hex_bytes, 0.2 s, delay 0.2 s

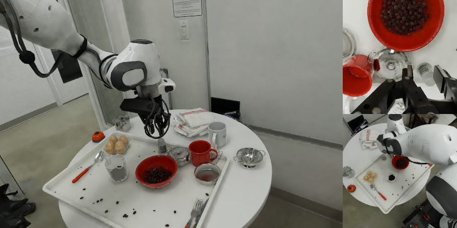R -115 434 700, -3 100 8, -89 -6 45, 32. Camera 620, -6 46 88, 99 13 0

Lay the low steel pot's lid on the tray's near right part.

75275D8D482682C81F9F9
